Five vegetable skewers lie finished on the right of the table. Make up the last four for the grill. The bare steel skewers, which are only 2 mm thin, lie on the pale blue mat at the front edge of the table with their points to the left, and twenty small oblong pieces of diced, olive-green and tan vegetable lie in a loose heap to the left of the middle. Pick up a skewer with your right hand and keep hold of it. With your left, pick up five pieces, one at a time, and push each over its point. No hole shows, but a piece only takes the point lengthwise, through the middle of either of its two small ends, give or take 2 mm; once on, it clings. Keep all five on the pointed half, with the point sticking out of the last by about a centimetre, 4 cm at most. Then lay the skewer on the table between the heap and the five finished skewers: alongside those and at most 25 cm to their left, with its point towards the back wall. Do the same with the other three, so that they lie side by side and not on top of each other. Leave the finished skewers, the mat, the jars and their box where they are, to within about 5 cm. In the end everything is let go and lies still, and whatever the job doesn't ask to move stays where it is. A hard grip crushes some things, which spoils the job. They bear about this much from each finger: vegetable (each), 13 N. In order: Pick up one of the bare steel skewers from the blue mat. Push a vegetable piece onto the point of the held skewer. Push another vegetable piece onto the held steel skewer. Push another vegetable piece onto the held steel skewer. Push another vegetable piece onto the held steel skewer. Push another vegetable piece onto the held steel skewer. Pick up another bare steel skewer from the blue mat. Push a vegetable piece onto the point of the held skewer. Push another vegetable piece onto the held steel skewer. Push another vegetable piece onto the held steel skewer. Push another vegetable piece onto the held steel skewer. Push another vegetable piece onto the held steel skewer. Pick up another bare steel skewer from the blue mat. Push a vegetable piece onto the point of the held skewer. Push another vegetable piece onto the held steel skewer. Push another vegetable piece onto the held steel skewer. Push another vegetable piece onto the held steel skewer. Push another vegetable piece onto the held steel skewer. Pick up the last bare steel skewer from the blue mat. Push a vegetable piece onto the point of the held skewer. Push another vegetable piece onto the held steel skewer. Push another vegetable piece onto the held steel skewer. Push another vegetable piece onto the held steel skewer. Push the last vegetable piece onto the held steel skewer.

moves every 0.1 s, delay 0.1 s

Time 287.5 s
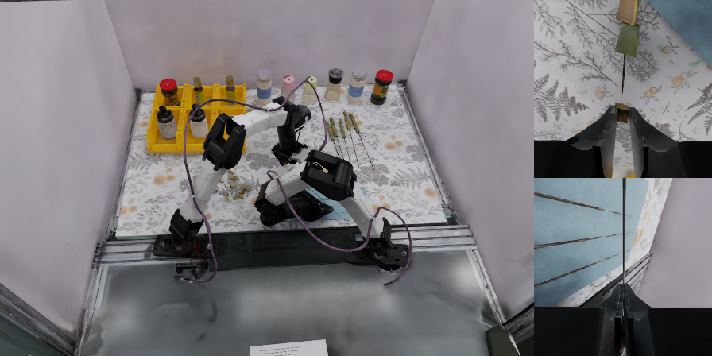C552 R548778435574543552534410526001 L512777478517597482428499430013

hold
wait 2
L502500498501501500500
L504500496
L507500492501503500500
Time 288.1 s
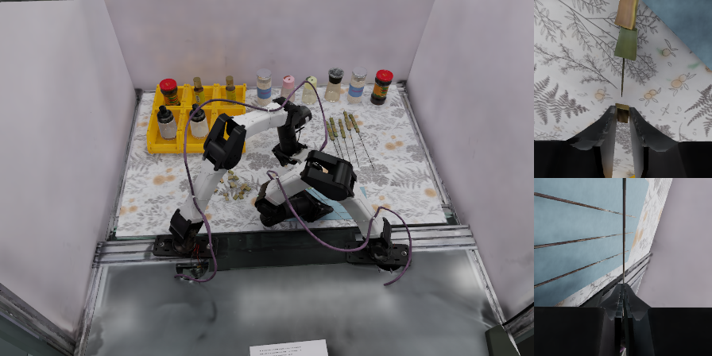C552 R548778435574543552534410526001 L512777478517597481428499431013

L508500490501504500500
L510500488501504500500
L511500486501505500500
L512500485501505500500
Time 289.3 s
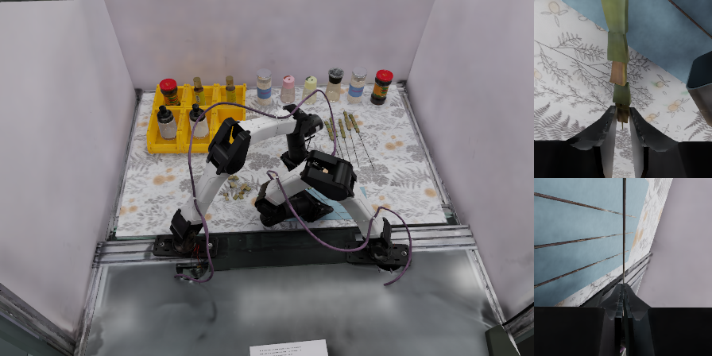C552 R548778435574543552534410526001 L519777469515597480421499438014

L499500501501500500512
hold
hold
hold
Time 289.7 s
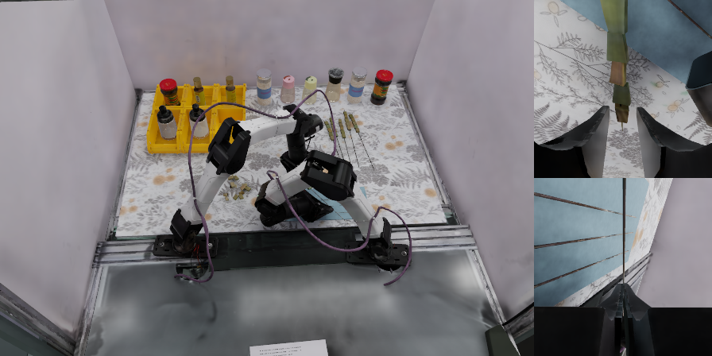C552 R548778435574543552534410526001 L519777469515597480421499438027

hold
L498498504501499500500
L497498506
L492497511501496500500
L489497515501495500500
L479486526501491500500
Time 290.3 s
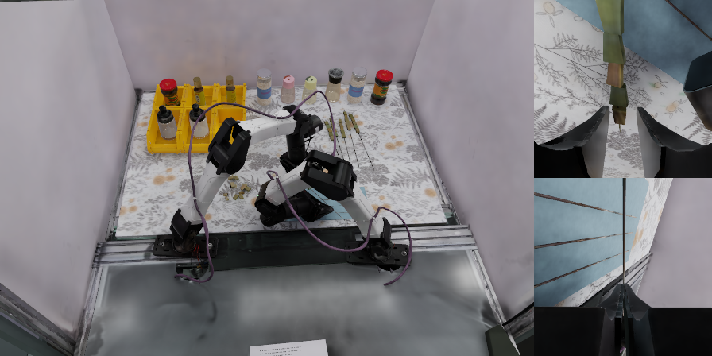C552 R548778435574543552534410526001 L518777469514597479421498438027

L469475535501488500500
L450477523501486499500
L437481507501487499500
L425492486501489499500
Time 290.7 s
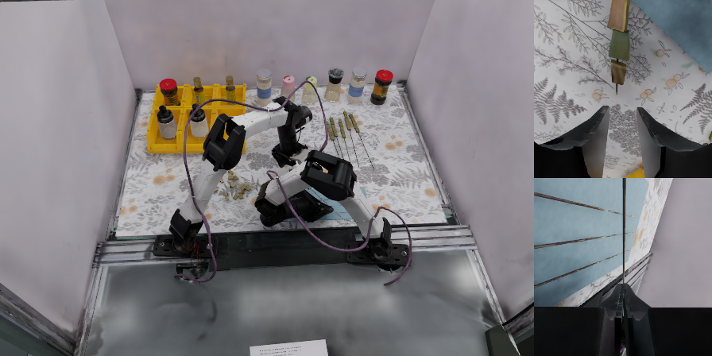C552 R548778435574543552534410526001 L509775476516597481429498430027

L428496481502490498500
R501500514495505507499 L432503485504491497500
R502500527491510514499 L433508488504490497500
R502501545485516524499 L432511488503491497500
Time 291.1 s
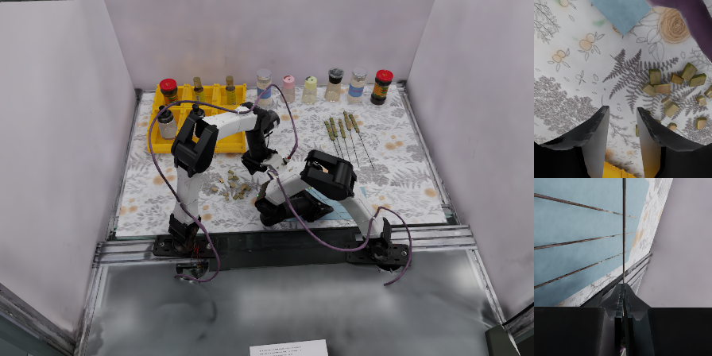C552 R548778436574544550535410527001 L484774466516597481437495423027

R500499556482520533499 L432511487503491497500
R496500562481520538499 L433510481501494499500
R495502562481518540499 L438510482501495499500
R492505559483515541499 L455513490501496499500
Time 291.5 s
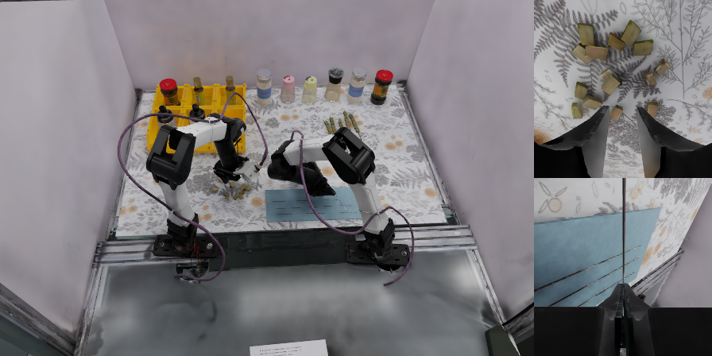C552 R552777453568569524565428525001 L461777460520597484446497416027

R489506558484514543499 L470517495
R488506559487513543499 L486514500
R488509559489512541499 L494509502
R488514557491507532499 L497504504
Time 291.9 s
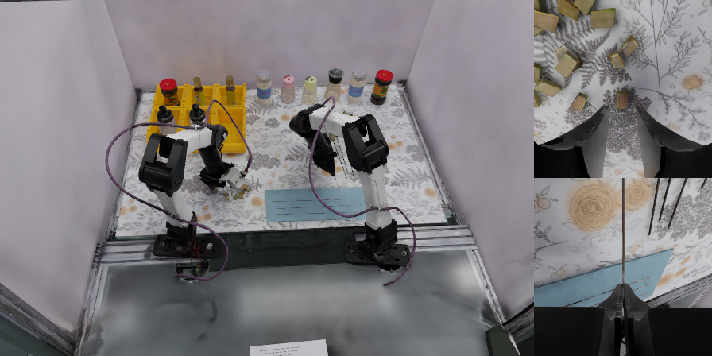C552 R553776470544589505588455516001 L452781457521597486448499414027

R487516557494503524499 L497503503
R486516548496499516499 L496503501
R488515538497497511499 L496502501
R493515521497497507499 L496502500
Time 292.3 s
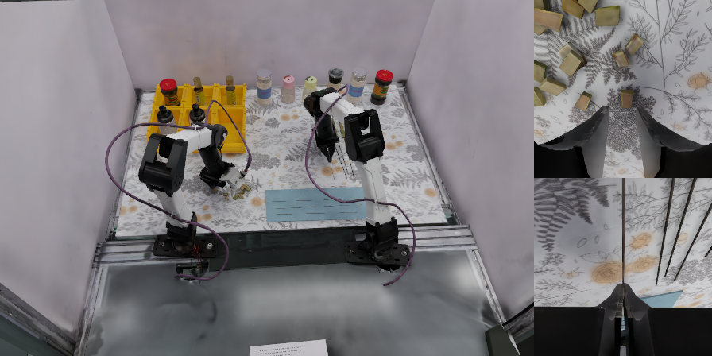C552 R552781490521598496597479508001 L452781458522597487447501415027

R496514513498497505499 L498502499
R497515507499498505499 L499502499
R497516506500499505499 L499502499
R497514507501499505499 L499502499
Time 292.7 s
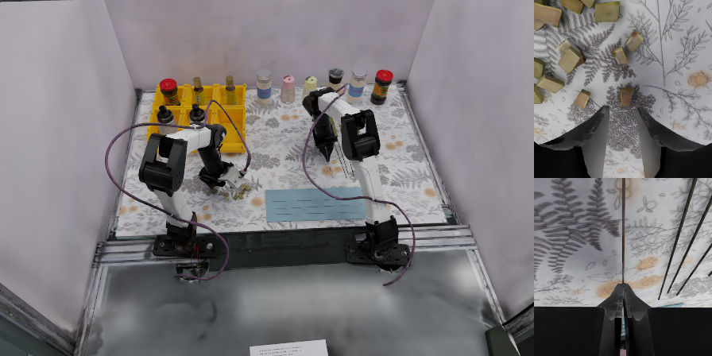C552 R551785493520598494598480511001 L452782458522597487448500415027

R497513507501499504499
R497510507501499504521
R497509507501499504521
R497509507501499504518
